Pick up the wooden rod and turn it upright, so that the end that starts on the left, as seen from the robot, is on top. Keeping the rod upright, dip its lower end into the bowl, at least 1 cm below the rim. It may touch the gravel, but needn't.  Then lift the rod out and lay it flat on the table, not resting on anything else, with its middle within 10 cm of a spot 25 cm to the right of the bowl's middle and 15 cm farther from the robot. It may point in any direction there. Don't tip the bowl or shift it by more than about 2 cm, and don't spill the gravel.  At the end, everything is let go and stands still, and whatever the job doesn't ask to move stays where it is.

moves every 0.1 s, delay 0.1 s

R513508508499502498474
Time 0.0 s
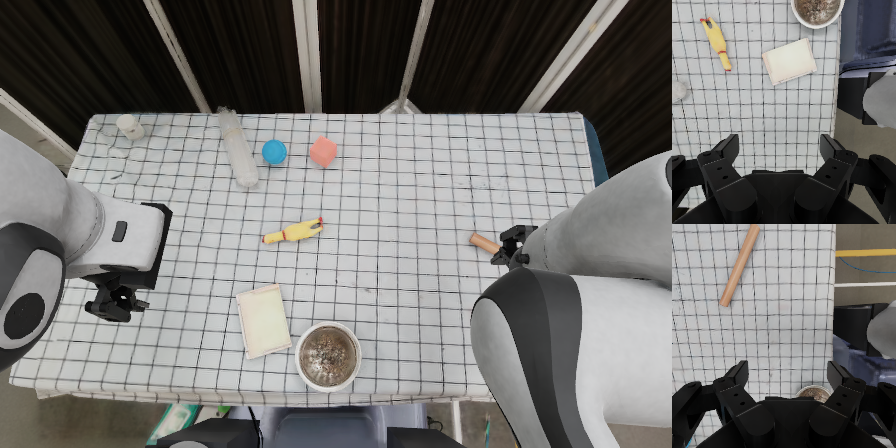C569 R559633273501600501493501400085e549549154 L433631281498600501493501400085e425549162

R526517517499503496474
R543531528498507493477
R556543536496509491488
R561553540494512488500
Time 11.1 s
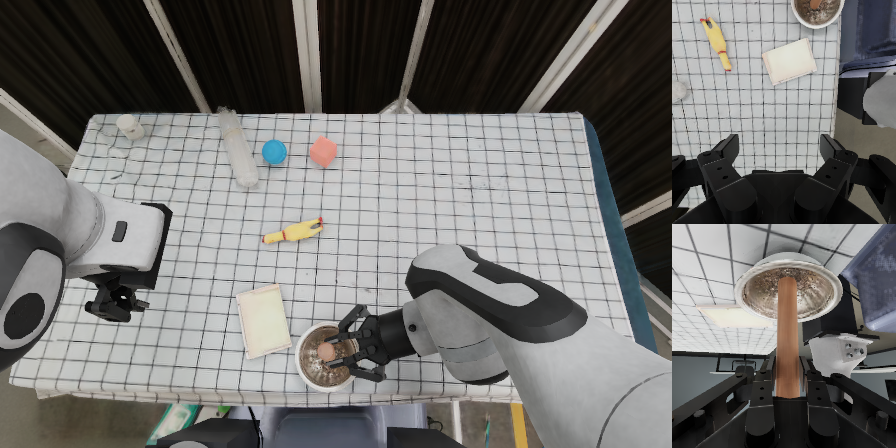C569 R496674255416550480523501403025e556541204 L433631281498600501493501400085e425549162

R500464498
R505444501500500496490
R510429505502501491490
R526443515507503480490
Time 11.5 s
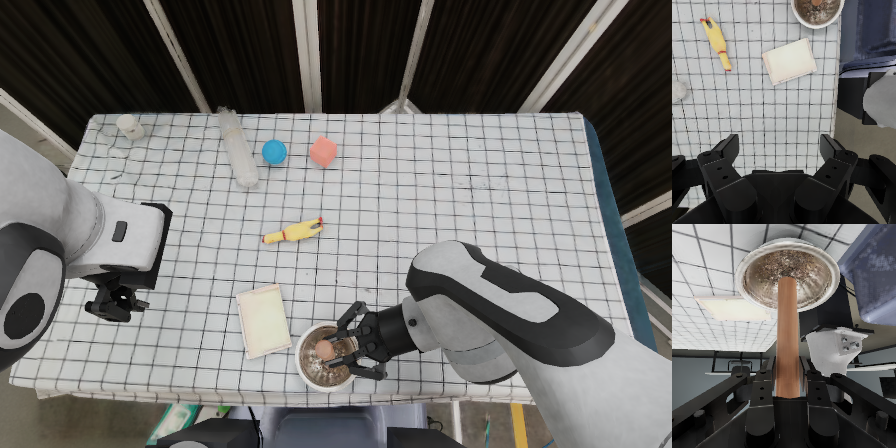C569 R496669255417551477526499403025e559541200 L433631281498600501493501400085e425549162

R540462523512504471490
R551484529514505464490e504510433
R557499532514505461490e486505455
R560510535513504459490
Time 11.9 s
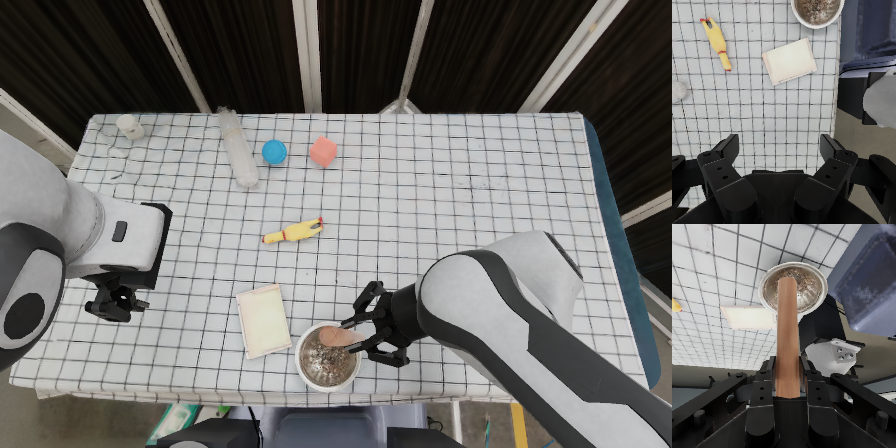C569 R507656261434572481526499404025e569543176 L433631281498600501493501400085e425549162

R562516538513504458490
R562520540513503458490
R562523542513503459490
R562527544513503459490
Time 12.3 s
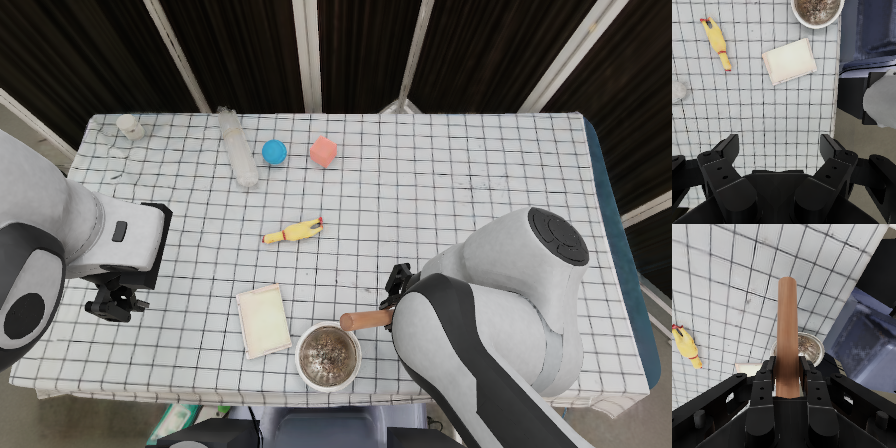C569 R522659269464593490526499403025e562543172 L433631281498600501493501400085e425549162

R561530545513503459490
R560533546513502460490
R557535546513502461490
R552542545513502462490
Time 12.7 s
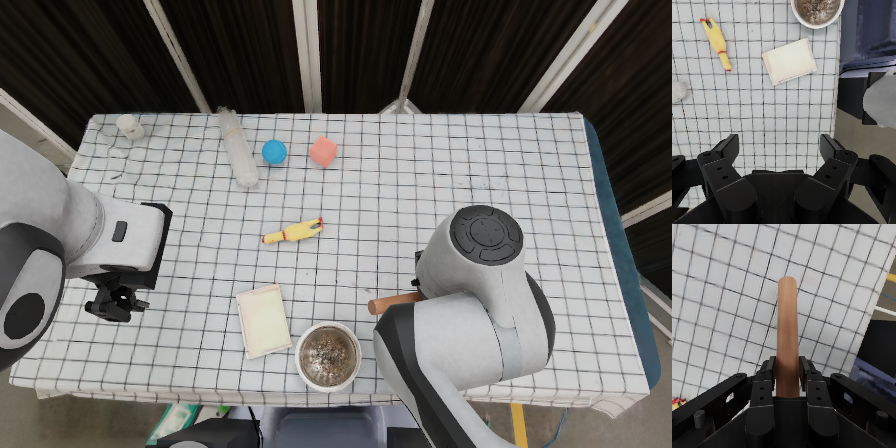C569 R544669280512599501525498403025e552541182 L433631281498600501493501400085e425549162

R547549545513501464490
R530562537510501476490e504513603
R515573530508501487490e514521607
R503571522505501496490
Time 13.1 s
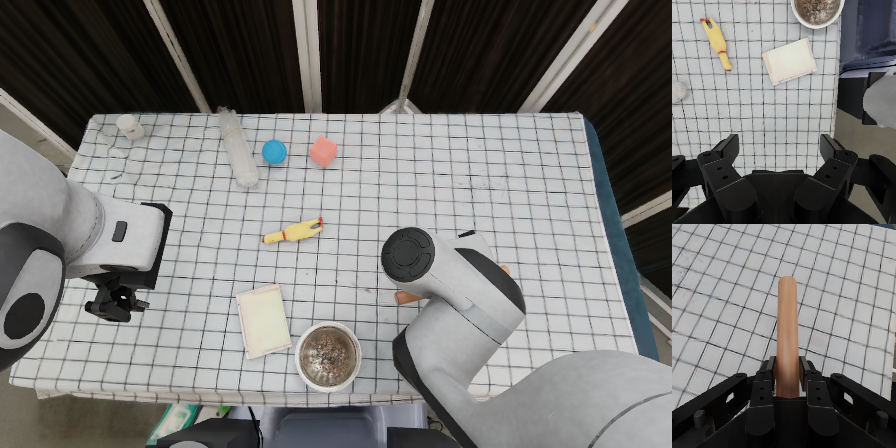C569 R560681287547588509524497403025e549541203 L433631281498600501493501400085e425549162

R496564516503501501490
R492546514503501503490
R490530514504501503490
R491515512504500504490
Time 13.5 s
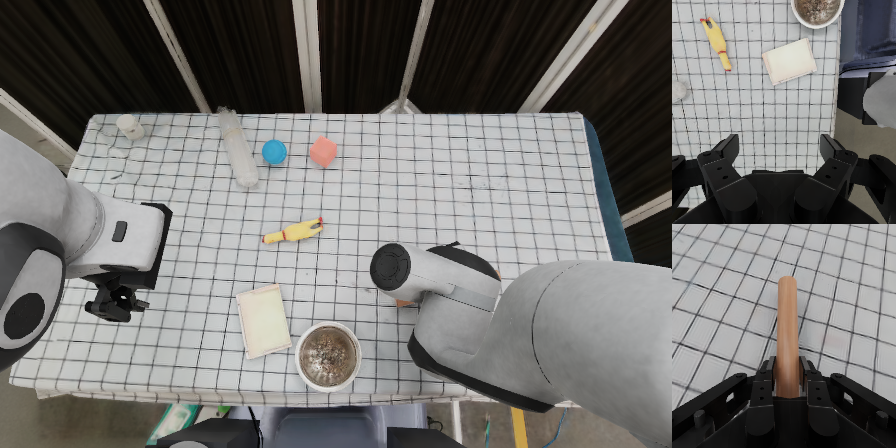C569 R562699289551586508523495403025e553547225 L433631281498600501493501400085e425549162

R492506511505500503490
R493501509505500503490
R494500507504500503490
R494500506504500503490
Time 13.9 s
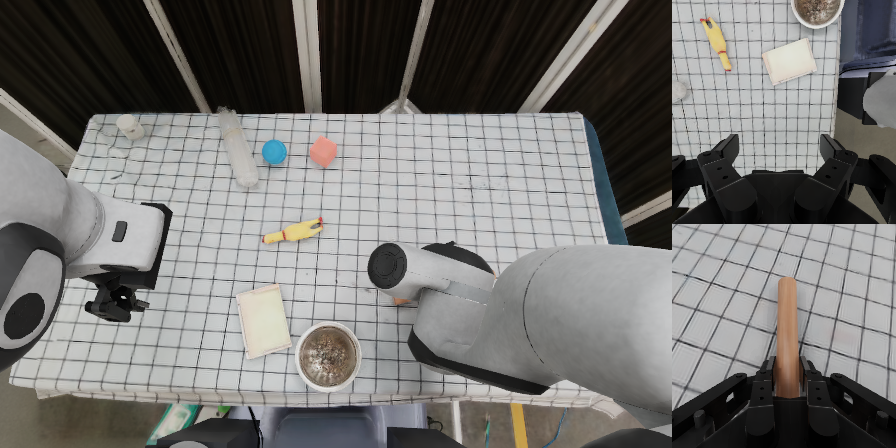C569 R562702291551586509523496403025e553549229 L433631281498600501493501400085e425549162

R494500506504500503490
R495500504503500503490
R496500502
R497500501
